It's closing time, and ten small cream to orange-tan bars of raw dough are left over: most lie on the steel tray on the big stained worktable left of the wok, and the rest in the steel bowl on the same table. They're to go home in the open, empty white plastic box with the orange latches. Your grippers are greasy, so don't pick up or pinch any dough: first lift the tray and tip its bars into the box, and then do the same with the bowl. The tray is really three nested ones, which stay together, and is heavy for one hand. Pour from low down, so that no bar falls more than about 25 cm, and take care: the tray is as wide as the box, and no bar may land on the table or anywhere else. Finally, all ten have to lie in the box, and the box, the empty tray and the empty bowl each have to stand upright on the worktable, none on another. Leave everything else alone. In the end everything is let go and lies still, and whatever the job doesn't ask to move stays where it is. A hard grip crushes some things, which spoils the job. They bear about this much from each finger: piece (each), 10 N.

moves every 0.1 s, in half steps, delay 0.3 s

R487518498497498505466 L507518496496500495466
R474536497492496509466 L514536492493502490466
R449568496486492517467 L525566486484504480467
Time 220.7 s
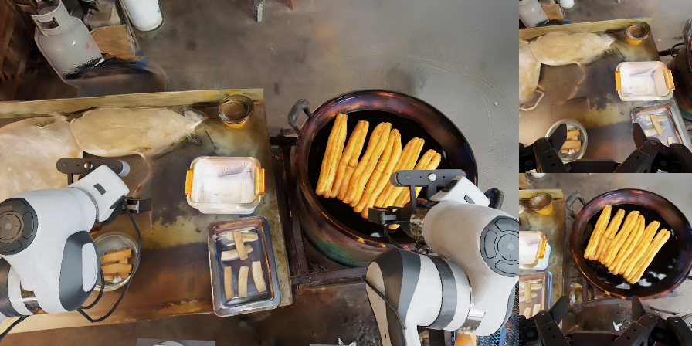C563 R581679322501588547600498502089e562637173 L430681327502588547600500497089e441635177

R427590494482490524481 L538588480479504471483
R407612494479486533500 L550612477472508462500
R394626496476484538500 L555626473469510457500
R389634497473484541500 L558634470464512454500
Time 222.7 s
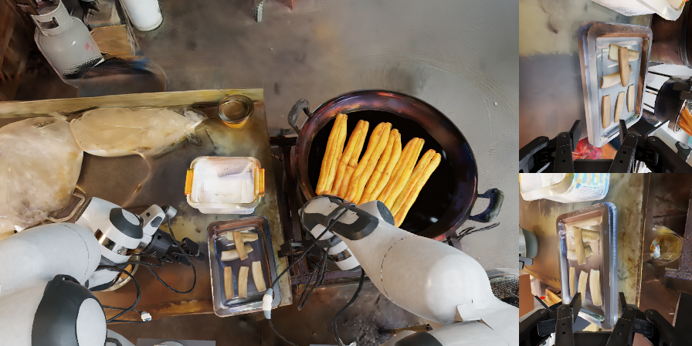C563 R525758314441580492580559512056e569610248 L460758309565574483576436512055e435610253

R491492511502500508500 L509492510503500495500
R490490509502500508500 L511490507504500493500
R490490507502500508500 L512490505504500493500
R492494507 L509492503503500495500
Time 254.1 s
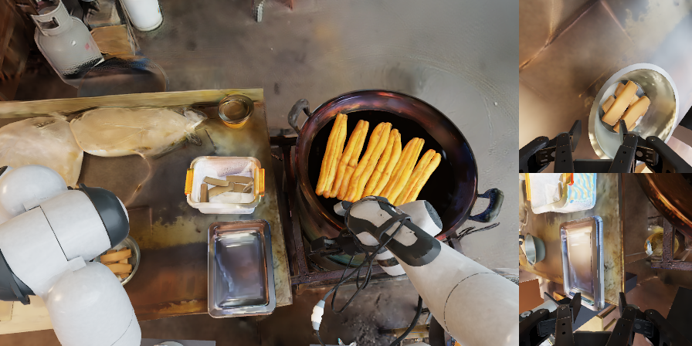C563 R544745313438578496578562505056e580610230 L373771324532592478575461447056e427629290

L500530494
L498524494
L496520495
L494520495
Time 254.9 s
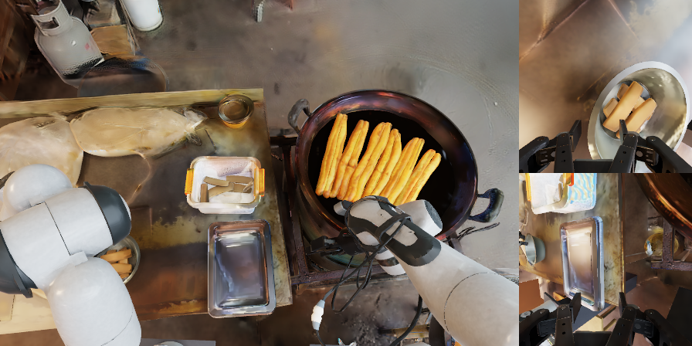C563 R545745313438578496578562505056e580610230 L373775324532592478576462447056e427631292

hold
hold
hold
hold
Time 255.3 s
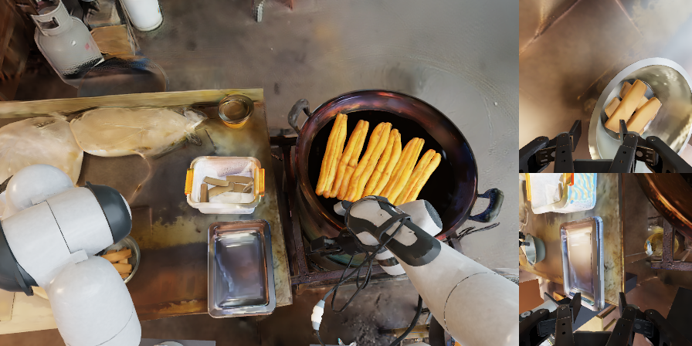C563 R544745313438578496578562505056e580610230 L373777323531593478576462446056e426632292

L501498502500500500460
L501498502500500500460
L501498502500500500460
L501498502500500500461
L501498502500500500477
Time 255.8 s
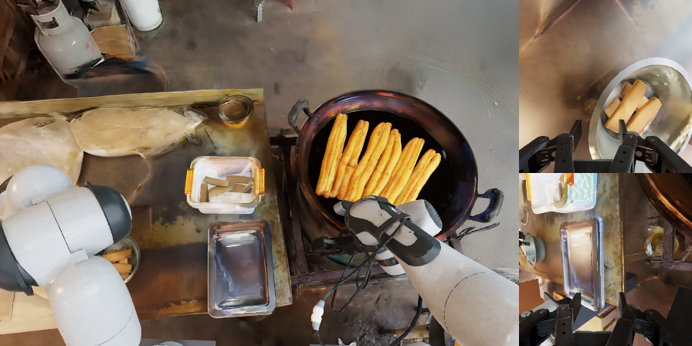C563 R544745313438578496578562506056e580610230 L373777323530593478576462446039e426632292

L501498502500500500485
L500498500500500500495
L500498500500500500495
L500498500500500500495
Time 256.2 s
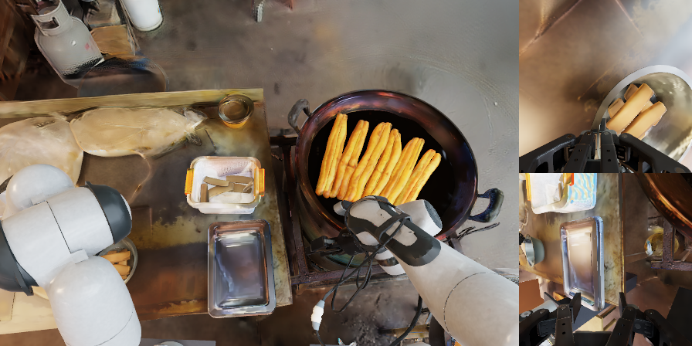C563 R544745313438578496578562506056e580610230 L373777323531593478576463446005e426632292

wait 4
L501484502
L501470504
L508442512
L516416518500498500495
L532386532499492502495
L546366543502488506495
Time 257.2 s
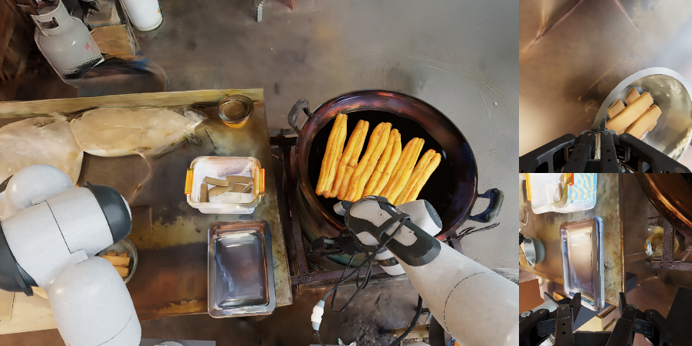C563 R544745313438578496578562506056e580610230 L373776324530593479576463446005e427630291

L560358555503482512495
L572358560507478517495
L583368561510474520495
L589376561511472522495
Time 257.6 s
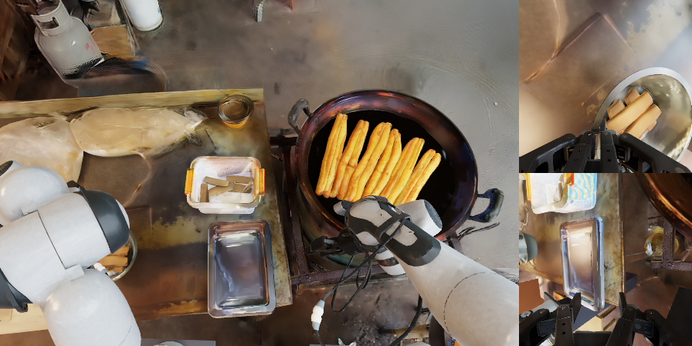C563 R544745313438578496578562506056e580610230 L375764331528594482578467448005e429625285

L591388567513470523495
L591396569514468525495
L592404573512468528495
L596410578511466530495
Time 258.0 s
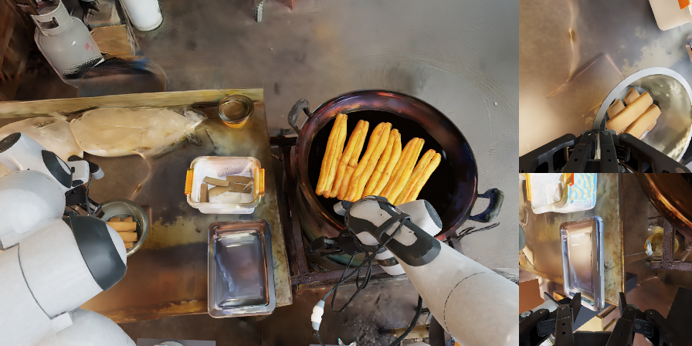C563 R544745313438578496578562506056e580610230 L387743344518598491588480458005e434615268

L600416583512466532495
L600420585510466535495
L601430587509466537495
L597436590508466541495
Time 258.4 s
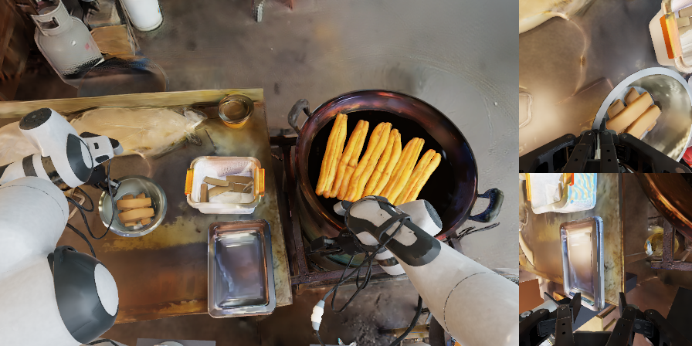C563 R544745313438578496578562506056e580610230 L401730357505600498596495472005e435611258

L589452582506468542495
L580468572502472543495
L559484558500478542495
L541494548499482540495
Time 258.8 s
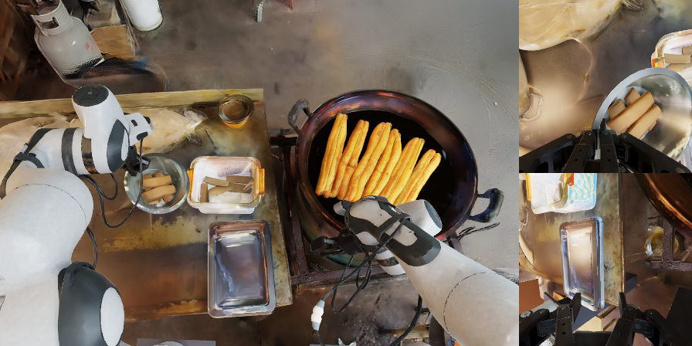C563 R544745313438578496578562506056e580610230 L417721369487599503598513488005e439611257

L525496536498488536495
L514490525499490532495
L503486518499494523495
L496484514499494517495
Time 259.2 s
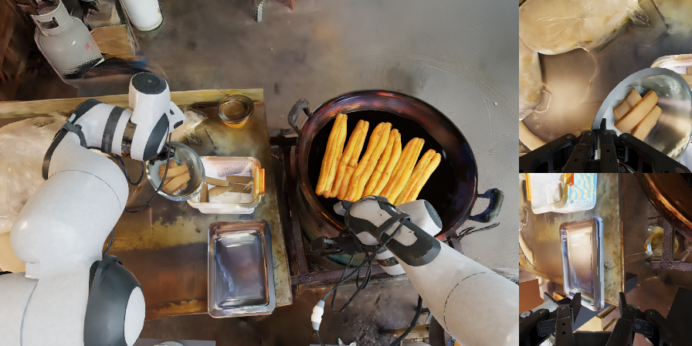C563 R544745313438578496578562506056e580610230 L427720375471596502595530497005e444612261

L493484511500496513495
L490486509501496510495
L492488509501496510495
L492488509500496508495
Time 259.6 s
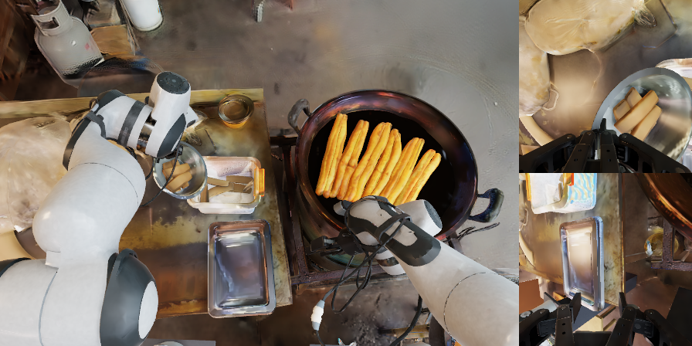C563 R544745313438578496578562506056e580610230 L429720376465594501594535498005e446613264

L496490507500498506495
L500494508
L502498506
hold
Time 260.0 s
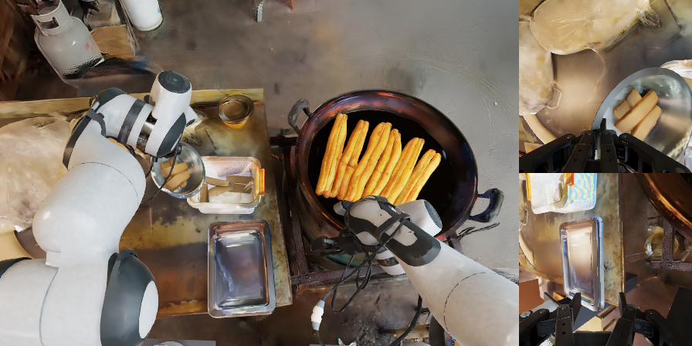C563 R544745313438578496578562506056e580610230 L428719376462593501593538499005e446613264

hold
hold
hold
hold
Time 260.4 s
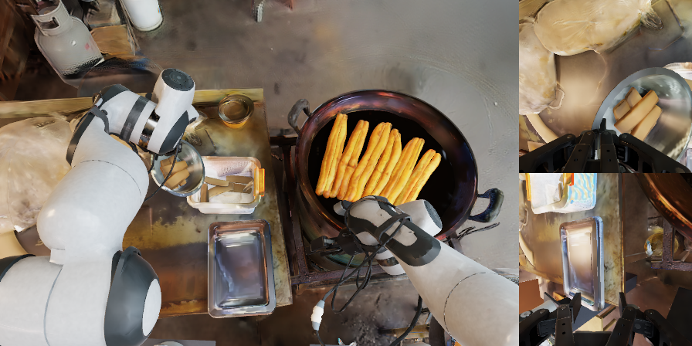C563 R544745313438578496578562506056e580610230 L428719377461592501592539499005e447613265

hold
L506494498500500508495
L513490500501500516495
L528482504500500529495
L545480510501500537495
L559478518500500548495
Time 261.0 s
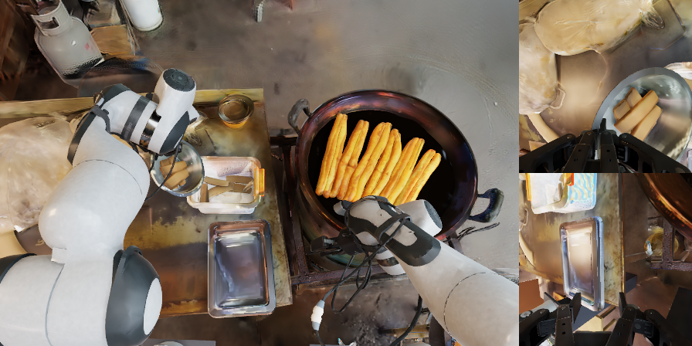C563 R544745313438578496578562506056e580610230 L427718377458591500591542500005e448614265

L568480524499500554495
L573484522499500559495
L575486522499500561495
L572490518500500558495
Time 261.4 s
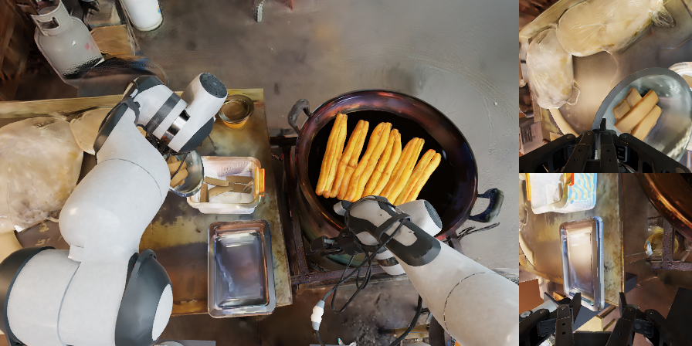C563 R544745313438578496578562506056e580610230 L433714377442582501582558500005e452615267

L567492516499500554495
L560494514500500548495
L553494511498500544495
L549494511498500542495
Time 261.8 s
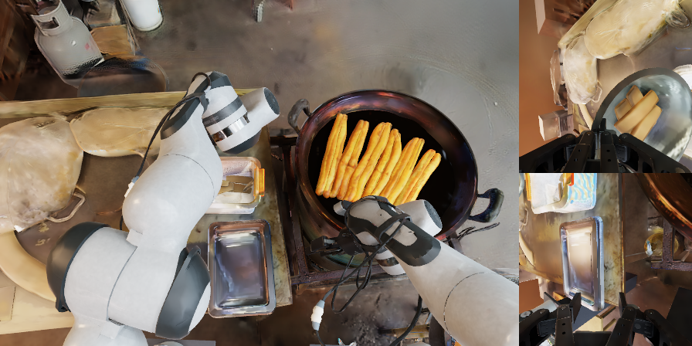C563 R544745313438578496578562506056e580610230 L447711378419558501558581500005e466621274

L548496509497500540495
L548498507497500540495
L550500506497500540495
L550504506499500540495
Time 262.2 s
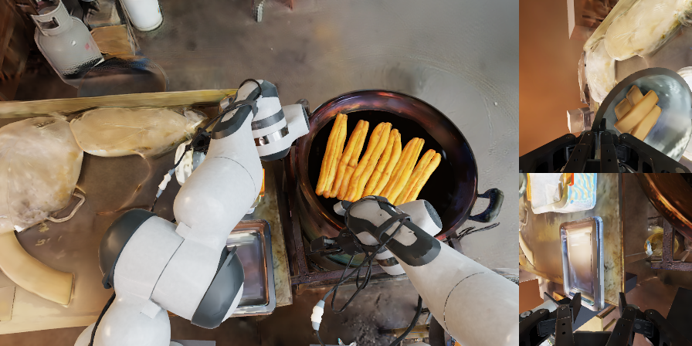C563 R544745313438578496578562506056e580610230 L455710379408540502540592501005e477630280

L548506507499500538495
L540508507499500532495
L533510507497500526495
L519508507497498518495
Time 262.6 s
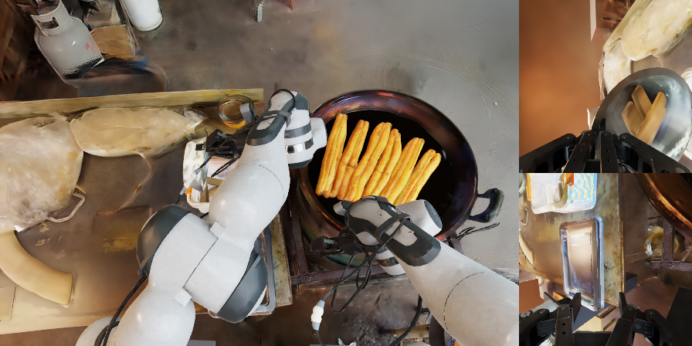C563 R544745313438578496578562506056e580610230 L463709379402522502522598501005e486638283

L506508507497498509495
L497506505495498506495
L493504504
L490504503
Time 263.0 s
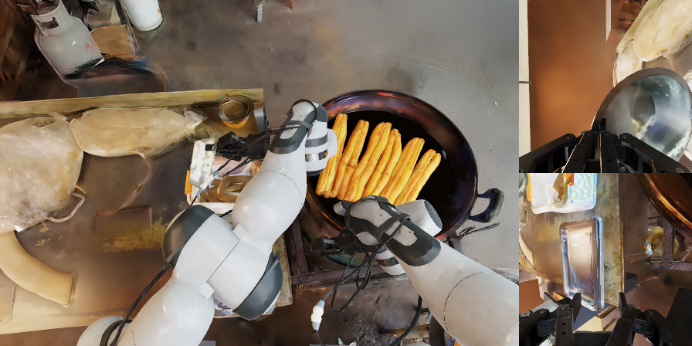C563 R544745313438578496578562506056e580610230 L468709379401512502512599502005e491645285

L488506503494500502495
L490508503494500502495
L492508502
L494508502
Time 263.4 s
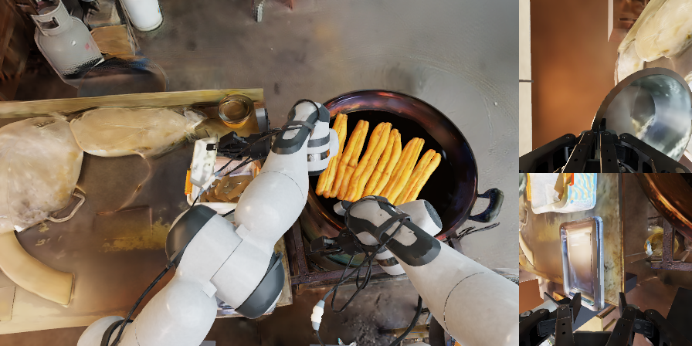C563 R544745313438578496578562506056e580610230 L468709379401511501511599502005e492646285

L496506501
hold
hold
hold
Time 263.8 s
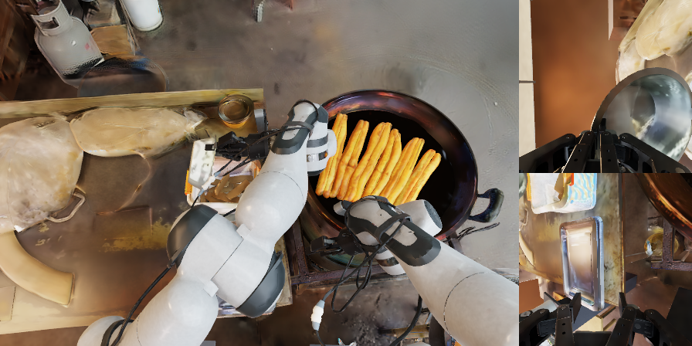C563 R544745313438578496578562506056e580610230 L467710379400510501510600500005e492647286

hold
L486498502501502489495
L471498500500502479495
L442494494499502463495
L418492484499502448495
L390492468497502432495
